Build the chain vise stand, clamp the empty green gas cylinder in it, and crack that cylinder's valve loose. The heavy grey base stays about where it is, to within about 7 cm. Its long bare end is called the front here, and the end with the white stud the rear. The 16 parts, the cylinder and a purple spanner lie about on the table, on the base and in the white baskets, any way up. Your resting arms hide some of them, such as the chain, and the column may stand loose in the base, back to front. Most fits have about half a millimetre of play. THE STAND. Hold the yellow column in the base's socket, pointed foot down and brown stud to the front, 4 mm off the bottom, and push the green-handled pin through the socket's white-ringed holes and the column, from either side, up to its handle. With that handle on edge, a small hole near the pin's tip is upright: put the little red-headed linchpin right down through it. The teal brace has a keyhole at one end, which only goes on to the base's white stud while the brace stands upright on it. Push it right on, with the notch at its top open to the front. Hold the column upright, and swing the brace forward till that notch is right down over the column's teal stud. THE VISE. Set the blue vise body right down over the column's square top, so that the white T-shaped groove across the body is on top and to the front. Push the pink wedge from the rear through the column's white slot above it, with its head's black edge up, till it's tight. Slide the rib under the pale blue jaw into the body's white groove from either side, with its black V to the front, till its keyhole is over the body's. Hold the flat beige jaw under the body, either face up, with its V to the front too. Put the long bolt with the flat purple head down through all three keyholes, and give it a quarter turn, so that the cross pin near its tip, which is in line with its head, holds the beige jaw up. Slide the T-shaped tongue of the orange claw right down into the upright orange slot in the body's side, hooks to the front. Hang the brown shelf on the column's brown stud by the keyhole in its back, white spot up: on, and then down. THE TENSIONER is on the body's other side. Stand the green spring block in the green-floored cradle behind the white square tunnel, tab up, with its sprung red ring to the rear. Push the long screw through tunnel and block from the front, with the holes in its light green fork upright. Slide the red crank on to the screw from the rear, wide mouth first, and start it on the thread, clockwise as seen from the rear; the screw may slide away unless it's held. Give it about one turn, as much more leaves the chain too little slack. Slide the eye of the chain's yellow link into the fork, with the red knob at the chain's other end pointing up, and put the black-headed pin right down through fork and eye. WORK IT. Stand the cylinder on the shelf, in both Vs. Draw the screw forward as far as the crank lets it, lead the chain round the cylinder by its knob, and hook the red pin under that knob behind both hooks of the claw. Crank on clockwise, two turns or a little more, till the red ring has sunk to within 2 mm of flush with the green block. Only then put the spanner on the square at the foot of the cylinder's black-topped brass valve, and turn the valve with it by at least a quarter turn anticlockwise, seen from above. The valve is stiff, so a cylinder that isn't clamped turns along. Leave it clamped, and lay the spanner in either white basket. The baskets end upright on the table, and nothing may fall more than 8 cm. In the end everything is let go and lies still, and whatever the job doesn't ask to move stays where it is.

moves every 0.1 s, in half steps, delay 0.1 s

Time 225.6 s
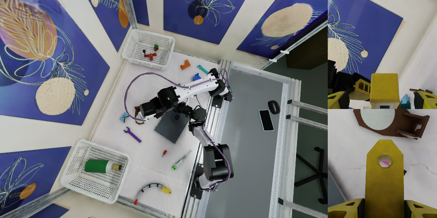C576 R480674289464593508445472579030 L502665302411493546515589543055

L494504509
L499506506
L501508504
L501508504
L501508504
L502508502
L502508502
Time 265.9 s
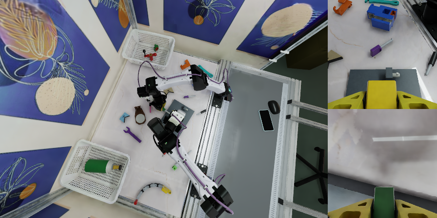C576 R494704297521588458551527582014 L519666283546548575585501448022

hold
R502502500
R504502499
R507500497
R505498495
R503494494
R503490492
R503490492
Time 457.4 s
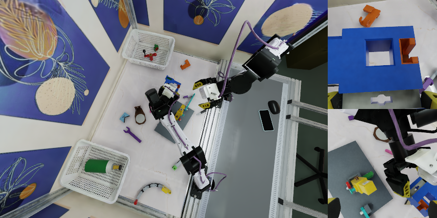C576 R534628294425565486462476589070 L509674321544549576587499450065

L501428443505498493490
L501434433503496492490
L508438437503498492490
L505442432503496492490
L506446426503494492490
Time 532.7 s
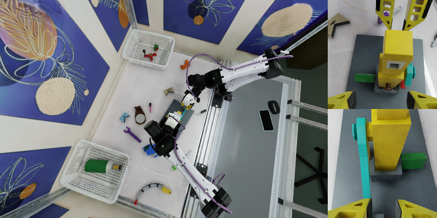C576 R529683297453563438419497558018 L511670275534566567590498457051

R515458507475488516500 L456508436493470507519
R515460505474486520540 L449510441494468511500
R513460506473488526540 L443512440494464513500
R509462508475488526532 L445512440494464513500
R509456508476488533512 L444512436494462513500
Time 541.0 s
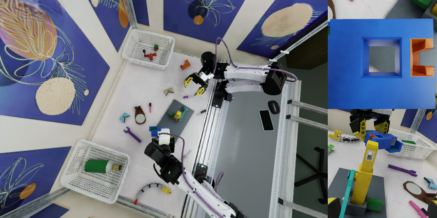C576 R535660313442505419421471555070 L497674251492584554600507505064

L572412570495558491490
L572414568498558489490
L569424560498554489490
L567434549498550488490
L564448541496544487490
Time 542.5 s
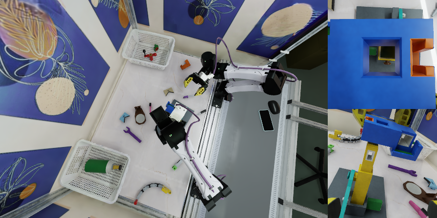C576 R535660313442505419421471555070 L512660274520589540588501453064

L518488511513510492490
L515486505509508495490
L516484501507508495490
L516484501507508495490
L516484501507508495490
L514484500507506495490
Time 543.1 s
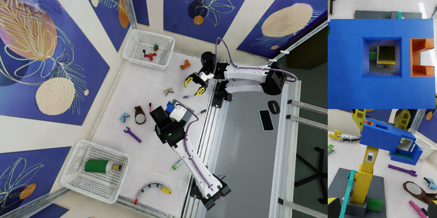C576 R535660313442505419421471555070 L512661276522588542588501452064

L514486500505506495490
L514486500505504495490
L512486498505502495490
L511488498
L507490497
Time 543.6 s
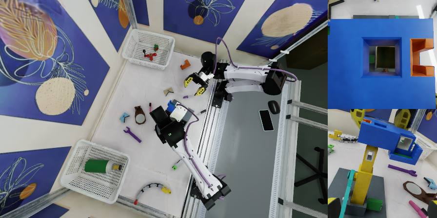C576 R535660313442505419421471555070 L513660276524587544586501450064

L505492495
L503492494
L501492496
L501494496
hold
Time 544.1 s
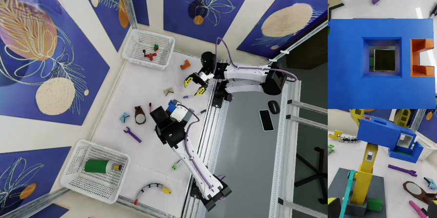C576 R535660313442505419421471555070 L514659276525586545586501450064

hold
hold
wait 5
L500508500500502500490
L500514500
L500514500
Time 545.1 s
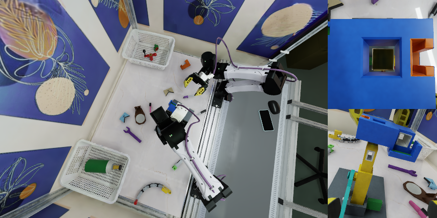C576 R535660313442505419421471555070 L514659276525586544586500450064

L500506502
L495498505
L493498507
L493498507
L493498507503502505490
L495498507
L495498507
L493498507
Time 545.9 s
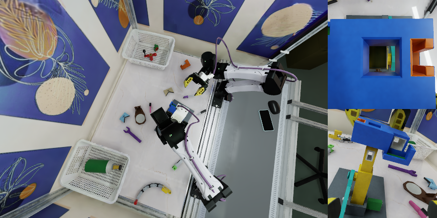C576 R535660313442505419421471555070 L515661275527586543586499449064

L495498505
L495500505
L497500504
hold
hold
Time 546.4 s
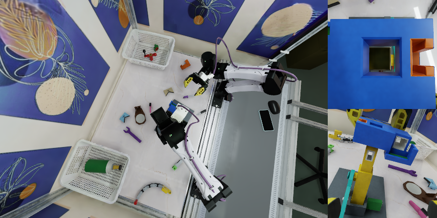C576 R535660313442505419421471555070 L515661275526586544586500449064

hold
L498492502
L495484503
L496492501
L498508498
L503526492492500497490
L503526492492500497490
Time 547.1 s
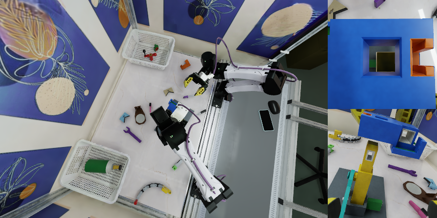C576 R535660313442505419421471555070 L514658277524585547586504449064

L503524494492500497490
L501516496
L501514496
L501514496
L501514496
L501514496
L500512498
L498510498
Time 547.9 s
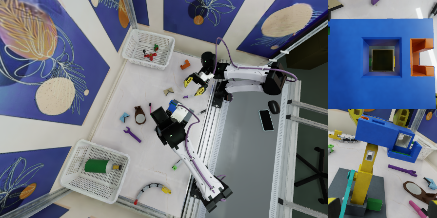C576 R535660313442505419421471555070 L514659276525586545586502448064

L498508500
L500508500
L500508500
L500506500
L500506500
L500506500
L500504500
hold
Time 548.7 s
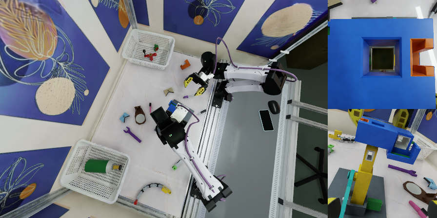C576 R535660313442505419421471555070 L514660276525586544586502449064

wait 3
L502502500
L502504500
L500506500
L500508500
L500506502
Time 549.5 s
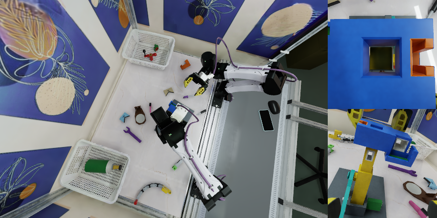C576 R535660313442505419421471555070 L515662275526587543586500448064

L497506504
L497500506
L497496506
L497494504
L497494504
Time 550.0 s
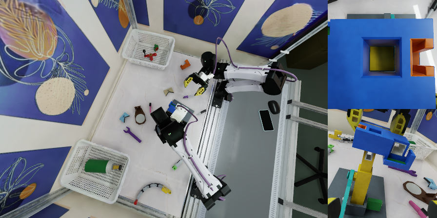C576 R535660313442505419421471555070 L515663275526587543586500448064

L497494504
L497494504
L500496502
L500496500
L500496500
L500492500
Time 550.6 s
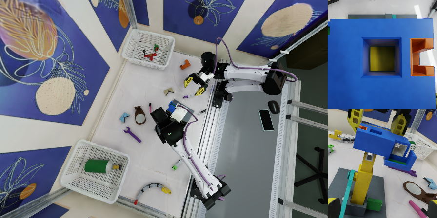C576 R535660313442505419421471555070 L514664276526587543586500448064

L500492500
L500492500
L500492500
L500492500
L500492500
L500494500
L500494500
L500494500
L500494500
L500494500
L500494500
L500494500
L500496500
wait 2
L500504500
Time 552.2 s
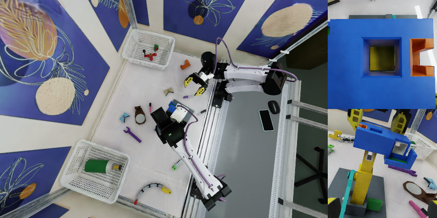C576 R535660313442505419421471555070 L514663276525586544586501448064

L498512500
L498518498
L498520498496500497490
L501524496
L498526498
L498526498
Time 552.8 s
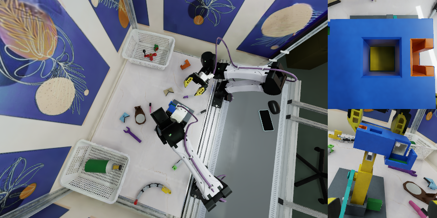C576 R535660313442505419421471555070 L514663276525586544586502448064

L500532498
L498534498
L500530498
L498528498
L498528498
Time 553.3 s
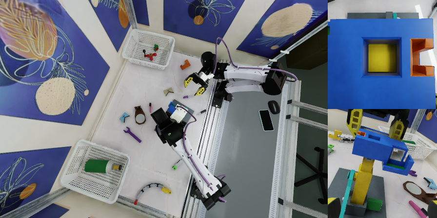C576 R535660313442505419421471555070 L514666276525586544586501448064

L500528498
L500526498
L498526498
L501524496
L501524496
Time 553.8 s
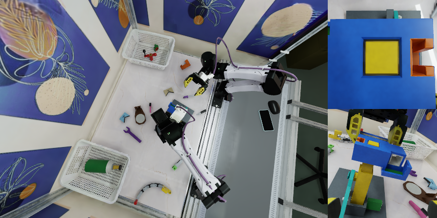C576 R535660313442505419421471555070 L514669276526586543586501448064

L501524496
L500522498
L501524496
L500526498
L501524496
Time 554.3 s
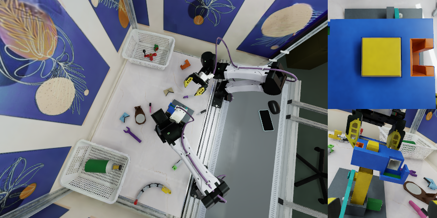C576 R535660313442505419421471555070 L514672276525586543586501448064

L501524496
L501526496
L501524496
L501524496
L500526498
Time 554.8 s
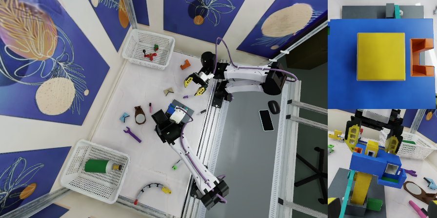C576 R535660313442505419421471555070 L514675276526586543586501448064

L501524496
L501520496
L501514496
L503514496
L503514494
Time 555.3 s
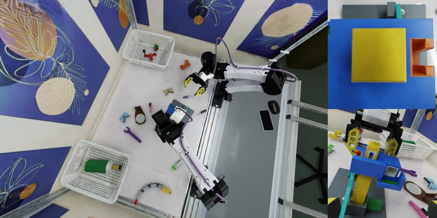C576 R535660313442505419421471555070 L514676276525586544586501448064

L503514494
L503514496
L501514496
L501512496
L501512496
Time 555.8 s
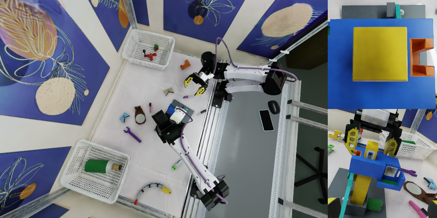C576 R535660313442505419421471555070 L514676276525586544586501448064

L501512496
L499512496
L499512496
L501512496
L500510498
L500506498498500500490
L498500500500498500490
L498500500500498500522
L498500500500498500522
L498500500500498500520
L498496500
L498494500
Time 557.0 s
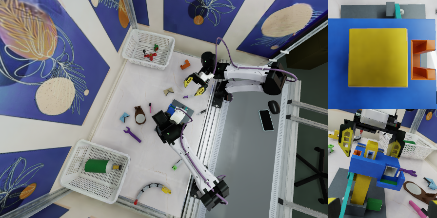C576 R535660313442505419421471555070 L514677276525586544586501448085

L500494500
L495478491
L490464484
L490442484502498498500
L488424488505498497500
L490408500509494493500
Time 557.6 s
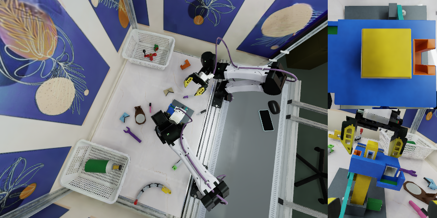C576 R535660313442505419421471555070 L513674276524586546586503449085

L496402510512490490500
L477406529516482488500
L452414543520474487500
L431456539514470488500
L420500531508470489500
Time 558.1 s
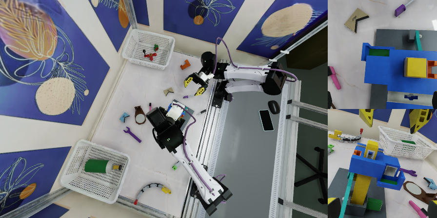C576 R535660313442505419421471555070 L506654281517579558590512457085

L415526525506472491500
L433520524507480495500
L430522521508480499500
L426530518510480502500
L417546515508476503500
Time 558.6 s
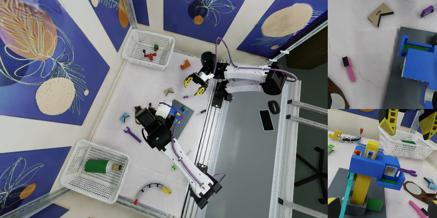C576 R535660313442505419421471555070 L494657283511578562595510471085

L430550509504480501500
L436564510502480498460
L438572510503478496460
L434586509503476494468
L440570508503478496488
